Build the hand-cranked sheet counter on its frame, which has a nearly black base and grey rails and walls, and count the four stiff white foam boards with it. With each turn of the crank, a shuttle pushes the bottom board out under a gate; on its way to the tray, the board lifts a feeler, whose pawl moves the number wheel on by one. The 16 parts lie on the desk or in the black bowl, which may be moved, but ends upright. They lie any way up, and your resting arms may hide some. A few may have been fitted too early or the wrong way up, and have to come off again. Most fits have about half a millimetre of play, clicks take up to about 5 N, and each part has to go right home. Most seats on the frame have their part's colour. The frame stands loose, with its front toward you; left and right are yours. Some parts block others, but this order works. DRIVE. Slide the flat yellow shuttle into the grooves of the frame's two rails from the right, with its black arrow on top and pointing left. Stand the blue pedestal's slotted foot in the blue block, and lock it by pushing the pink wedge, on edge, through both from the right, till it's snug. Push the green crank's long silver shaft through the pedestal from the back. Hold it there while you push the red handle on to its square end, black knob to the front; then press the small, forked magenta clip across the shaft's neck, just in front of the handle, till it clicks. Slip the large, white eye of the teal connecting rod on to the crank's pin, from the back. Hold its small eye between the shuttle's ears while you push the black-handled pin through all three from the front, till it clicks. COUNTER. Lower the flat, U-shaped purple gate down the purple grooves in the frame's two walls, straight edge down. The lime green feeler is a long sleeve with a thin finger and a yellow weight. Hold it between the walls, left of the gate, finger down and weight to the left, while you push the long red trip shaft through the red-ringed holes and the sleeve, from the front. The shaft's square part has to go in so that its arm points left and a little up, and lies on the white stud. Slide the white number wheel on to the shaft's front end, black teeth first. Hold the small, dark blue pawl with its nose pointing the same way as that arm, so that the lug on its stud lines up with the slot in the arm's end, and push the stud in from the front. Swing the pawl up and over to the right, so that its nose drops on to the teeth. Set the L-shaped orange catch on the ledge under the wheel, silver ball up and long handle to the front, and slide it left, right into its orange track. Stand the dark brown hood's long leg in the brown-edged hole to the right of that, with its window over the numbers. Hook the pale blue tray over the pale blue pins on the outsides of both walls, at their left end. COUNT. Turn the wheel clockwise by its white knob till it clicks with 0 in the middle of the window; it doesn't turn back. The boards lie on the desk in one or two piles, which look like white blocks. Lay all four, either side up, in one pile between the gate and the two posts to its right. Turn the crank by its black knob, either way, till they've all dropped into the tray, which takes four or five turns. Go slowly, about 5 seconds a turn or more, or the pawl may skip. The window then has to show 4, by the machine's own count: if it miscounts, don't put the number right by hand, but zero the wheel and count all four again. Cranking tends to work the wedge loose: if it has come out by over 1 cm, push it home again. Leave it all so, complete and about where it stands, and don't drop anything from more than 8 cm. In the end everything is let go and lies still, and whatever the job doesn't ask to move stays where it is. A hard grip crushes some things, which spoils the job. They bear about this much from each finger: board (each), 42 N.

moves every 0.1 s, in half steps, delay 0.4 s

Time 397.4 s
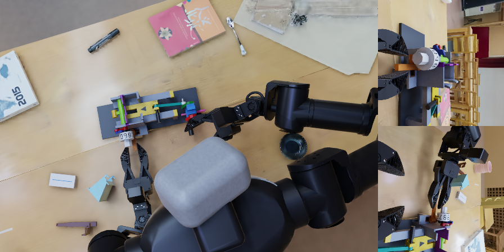C581 R495813288426561472465501594055e622747284 L450836288481525595598500519030e444772159

L511498491
L510500495
L509500499
L509502499
L509502499
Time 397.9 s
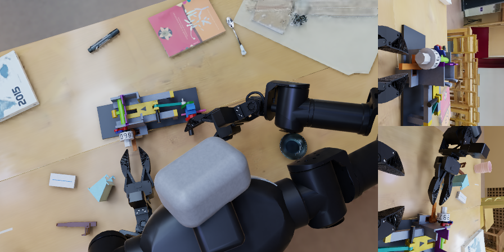C581 R495813288426561472465501594055e622747284 L451835285481525595598500520034e444770157

L509502499
L509502499
L506502500
hold
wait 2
L503498499499504502500e497494497
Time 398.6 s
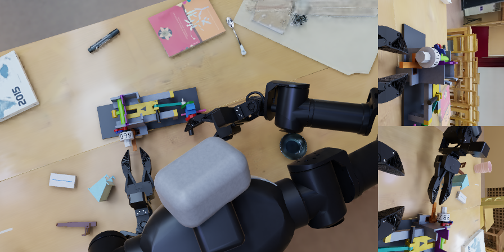C581 R495813288426561472465501594055e622747284 L452835285482525595598500519034e444769156

L508490490497512509500e490484486
L511480480495524521500e484468473
L517474470492534531500e477452462
L517474457487540538500e470438458
L518474447483546543500e464426458
L512478441479550550500e460418461
L504478438477550554500e457414466
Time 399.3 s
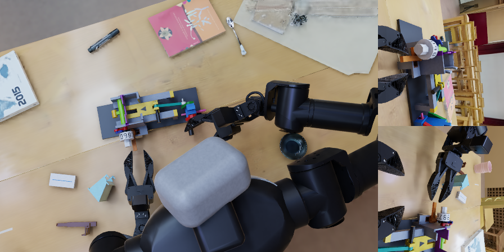C581 R495813288426561472465501594055e622747284 L456832282493527596599511504034e442765153

L493476440477548554500e455414476
L485474446479544550500e455418484
L477468456482540547500e456424493
L477464469485534544500e460434499
L477464481490526537500e465446503
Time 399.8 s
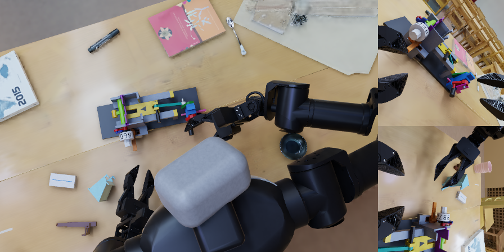C581 R495813288426561472465501594055e622747284 L460828267519548586577548457034e433746144

L484468490493518525500e473460504
L491478497495510513500e484476503
L498488499e493490502
L499496502
hold
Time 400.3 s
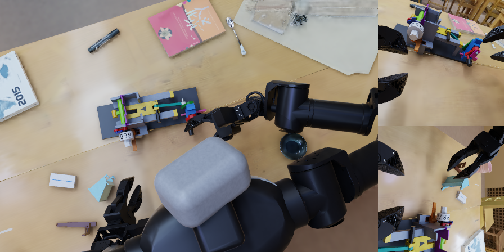C581 R495813288426561472465501594055e622747284 L455821258520568571537562431034e423730142

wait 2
L498504499499502502500e500502500
L497516490496504507500e502508501
L492534480487508513500e504514499
L487550470482510517500e508524501
L476560464478510522500e510530501
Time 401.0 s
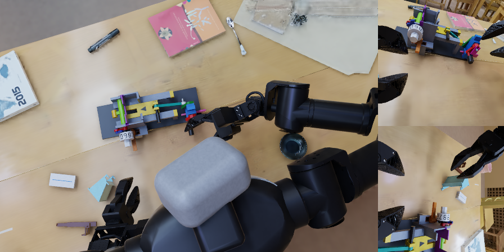C581 R495813288426561472465501594055e622747284 L454820257520570569532562428034e422728143

L471568454473510524500e512536502
L462568451471510530500e511540504
L454564448467508533500e513544506
L450556449467506533500e512546508
L445544451467502533500e513546513
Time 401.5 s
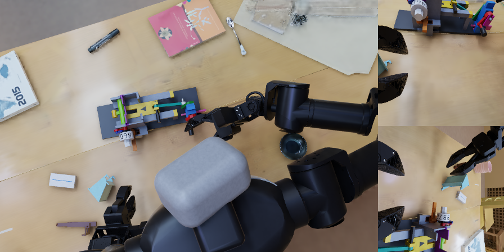C581 R495813288426561472465501594055e622747284 L450832249513583555515553416034e423732143

L442532453469498534500e512546515
L446520460474496533500e511546517
L453508465474494531500e511544517
L459498471478494528500e509542518
L467492480485492526500e507536517
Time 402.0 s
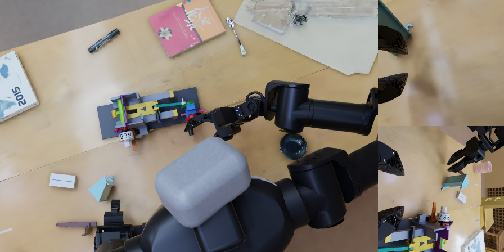C581 R495813288426561472465501594055e622747284 L435846235486596526497526403034e426743145

L472490482488492523500e507532517
L486490487490492518500e506526515
L490490492494494513500e505520510
L497496497498498506500e502510505
Le501504503
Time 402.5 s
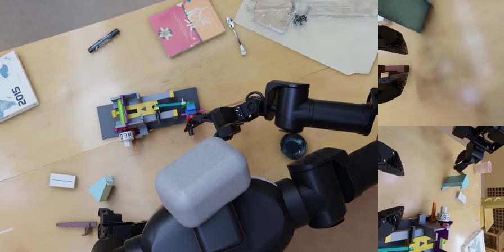C581 R495813288426561472465501594055e622747284 L422846226457590505498504400034e428753149

hold
hold
hold
hold
L493510502500498500496
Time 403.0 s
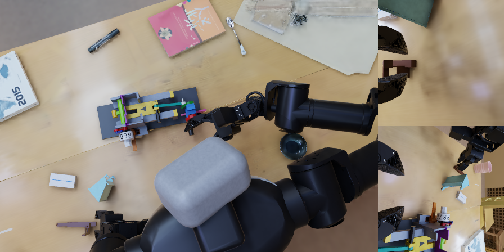C581 R495813288426561472465501594055e622747284 L420844224450587499501500400034e428756151

L489518501
L491514501
L494512500
L493512502
L492512499
L494512500
L494512500e510502497
L493512502e511504498
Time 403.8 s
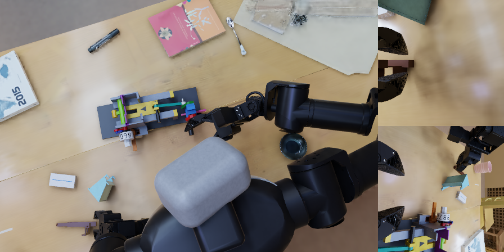C581 R495813288426561472465501594055e622747284 L418847224450587499502500400031e428757152

L494508498
L499504497500500500468
L501502498500500500468
L503502499498500499478
L503500499498500499486
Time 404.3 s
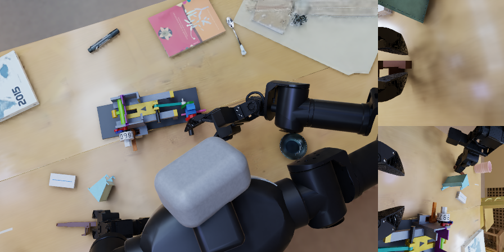C581 R495813288426561472465501594055e622747284 L416850224450587499502500400031e429758152

L503500499500500500486
L501500498500500500486
hold
hold
hold
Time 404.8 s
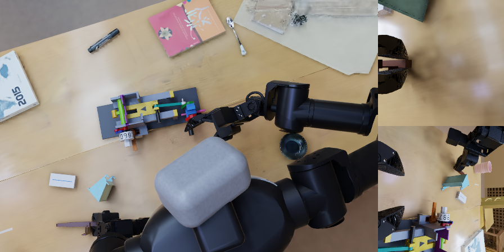C581 R495813288426561472465501594055e622747284 L416850224450586499502500400015e429758152

hold
L497500501e497500501
L489498509501496496490e492502506
L476494519502490494490e486504510
L464488532504486493490e482508517
L457478545508484490490e476510521
L453468556510482489490e471510524
L451458568513480487490e467512529
L455450576513482486490e466510533
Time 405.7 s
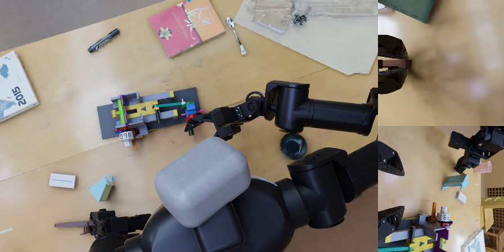C581 R495813288426561472465501594055e622747284 L415850224452588497506500400015e428758153

L459438583516484484490e464508532
L466428586517488481490e464504532
L475418585519492481490e464500532
L480410582519494481490e464498530
L491410575519496481490e466498531
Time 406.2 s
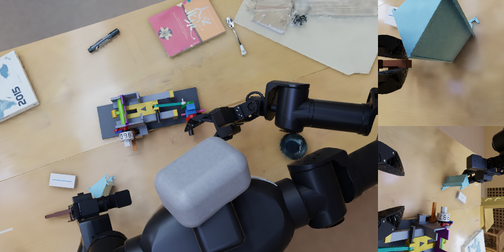C581 R495813288426561472465501594055e622747284 L406842238469595496525504403015e420760159

L495408570520500486490e469496528
L501412558515504486490e473496524
L503420547515504488490e475496523
L503432539513504492490e482494517
L504450527508504494490e485496514
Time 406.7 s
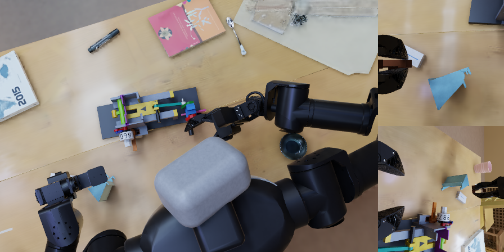C581 R495813288426561472465501594055e622747284 L404823257489599508532511406015e412760167

L500468517505502498490e490498509
L497484509e496498505
L498494506
L499496504
L499496504
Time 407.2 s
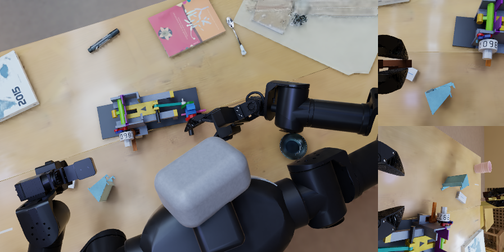C581 R495813288426561472465501594055e622747284 L406807265500599517530516406015e407759171

L499498504
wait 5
L506504500499500496490e502502501
L526518505499502485490e504510506
L553534512495504471490e507520515
L579542516493506458490e508530526
L599540526495508447490e510534533
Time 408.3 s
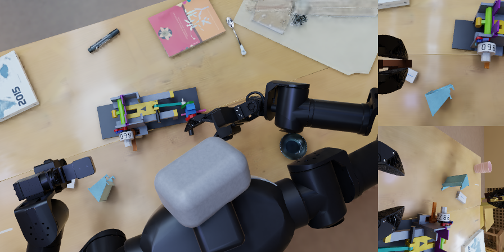C581 R495813288426561472465501594055e622747284 L406806266501598518530517406015e407760172

L612530530495508441490e512538540
L621514535495508439490e511538548
L624496540498510438490e510536552
L617480540499510441490e510532552
L601470539499508447490e508528549
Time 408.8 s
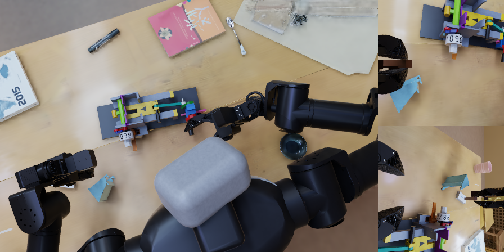C581 R495813288426561472465501594055e622747284 L426814270536592512528502404015e408765178

L581466534498508455490e508522545
L559470526499506466490e505516535
L535480516501502479490e504508520
L513492506501502492490e502504507
L504498501
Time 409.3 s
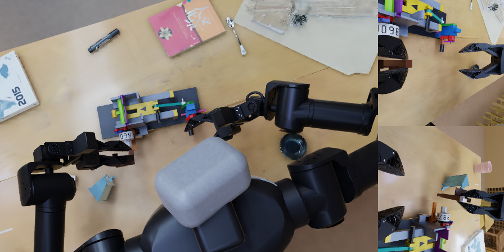C581 R495813288426561472465501594055e622747284 L455810279579561506517487402015e410773189

hold
hold
hold
hold
hold
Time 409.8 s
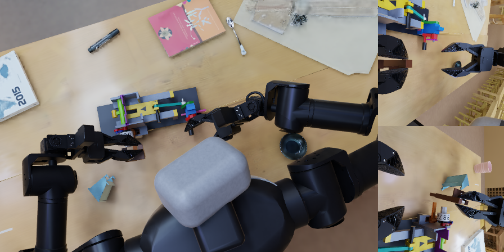C581 R495813288426561472465501594055e622747284 L461807282586551504513485402015e410774195

hold
L490494535510496501490e490496516
L470476600528490503490e472488545
L459468613530488504490e467482552
L474480559514494503490e481488530
L494498513
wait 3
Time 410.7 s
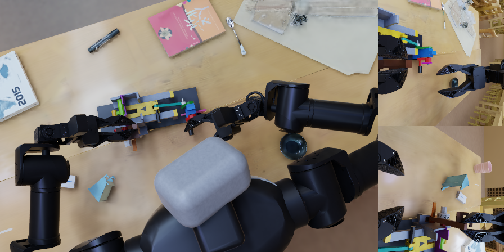C581 R495813288426561472465501594055e622747284 L456802298585550517519501402015e407773201

hold
L496500499
L494502498501500498490
L492504497501500496490
L492506497
L492506497499500496490
L494504498
L496506501e491492497
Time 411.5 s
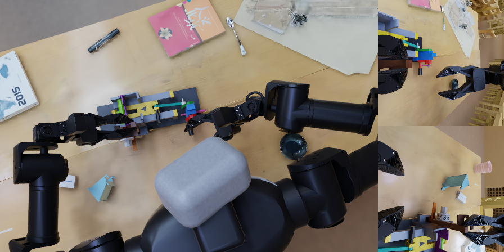C581 R495813288426561472465501594055e622747284 L456802299585550517519502402015e406773202

L500504500e489490496
L498508499
L498506499
L498506499
L500506500
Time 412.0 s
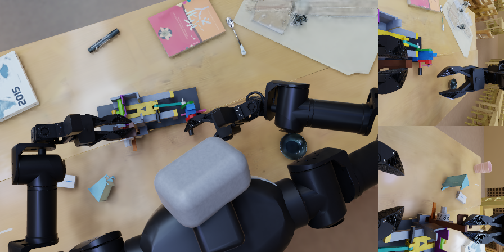C581 R495813288426561472465501594055e622747284 L454804299587547517519501402015e406772202

L500508500
L500508500
L500506500
hold
hold
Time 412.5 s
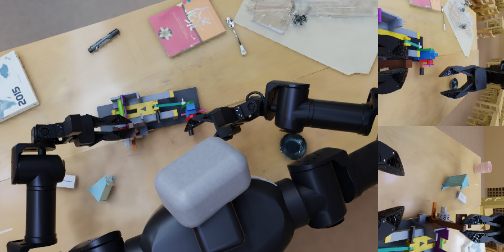C581 R495813288426561472465501594055e622747284 L454805299586547517519501402015e406772202

hold
L502510501
L502516501
L501518498
L501512498
L501508498
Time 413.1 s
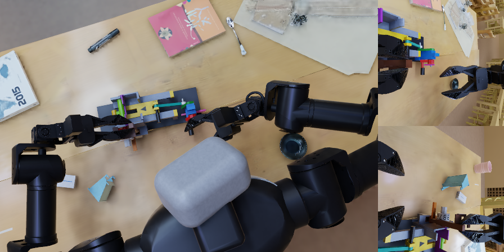C581 R495813288426561472465501594055e622747284 L454806299586547517519501402015e406772202

L500508500
L500508500
L500508500
L500506500
L500506500
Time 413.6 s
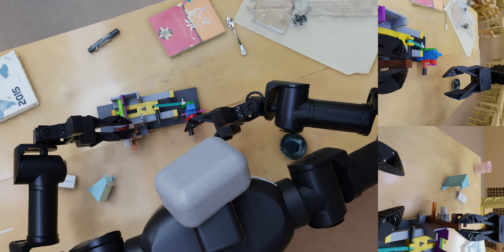C581 R495813288426561472465501594055e622747284 L454809299586547517519501402015e407773202

L500506500
L500506500
hold
hold
hold
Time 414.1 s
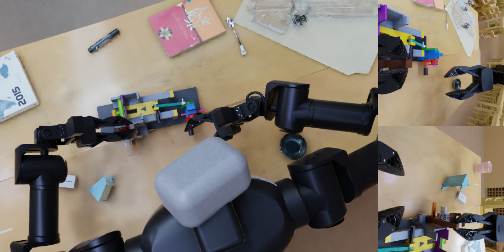C581 R495813288426561472465501594055e622747284 L454810299586547517519501402015e407773202

L500512500
L500522500
L500520500
L500516500
L500514500
L500516500
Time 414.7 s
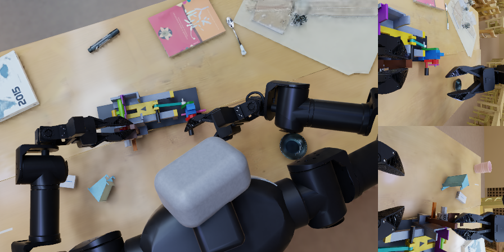C581 R495813288426561472465501594055e622747284 L454812299586547517519501402015e407773202

L500514500
L500510500
L500506500
L500504500
L500504500
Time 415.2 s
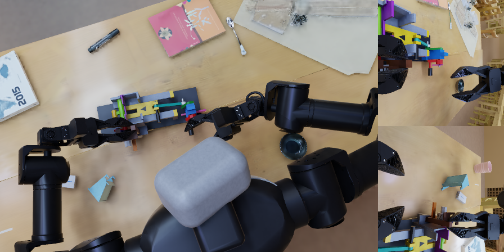C581 R495813288426561472465501594055e622747284 L454816299586547517519501402015e409775202

L500504500
hold
hold
hold
hold
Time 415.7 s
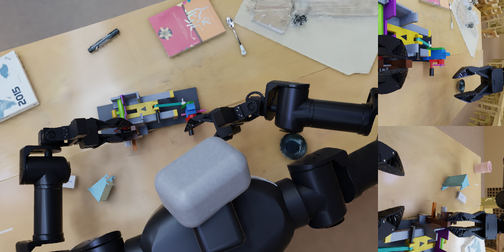C581 R495813288426561472465501594055e622747284 L454818299586547517519501402015e409775203

L500500500500500500514
L500500500500500500513
L494496500500500500510
L490494499
L484492499
L484490499
L484488499
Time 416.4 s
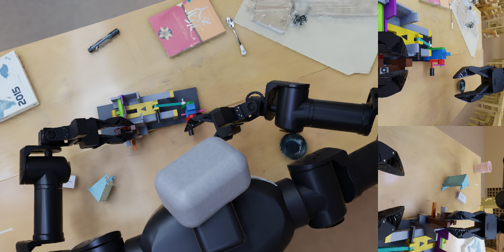C581 R495813288426561472465501594055e622747284 L454818299586547517519501402024e409775203

L488490498
L492494499e488490498
L498496499e490490499
hold
hold
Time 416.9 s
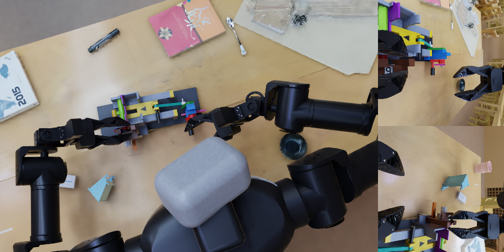C581 R495813288426561472465501594055e622747284 L451817298586547517519501402025e408774203

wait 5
L498498499503506503500e494496504
L495494490508520513500e478482516
L487494476514536526500e460462524
L471496462519550536500e447446531
L448502448519558543500e441432530
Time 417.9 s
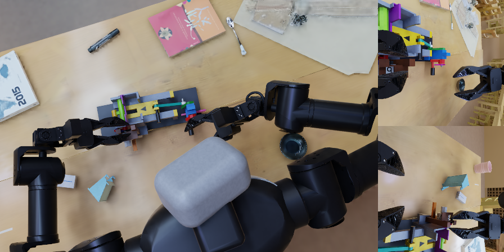C581 R495813288426561472465501594055e622747284 L451816298586548517518502402025e406772203

L424508438516558546500e441422524
L405508432510554546500e449420514
L401506432503546539500e458426505
L413502445502534530500e471442498
L443502463500520519500e482464496
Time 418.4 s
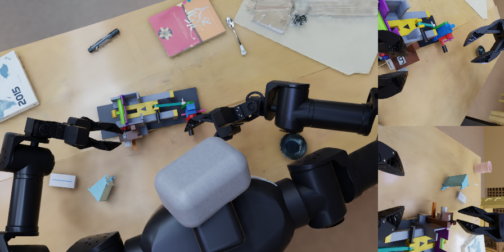C581 R495813288426561472465501594055e622747284 L443815289572569493475517405025e395761209

L476502483499506508500e494486498
L494504494
L499502497
hold
hold
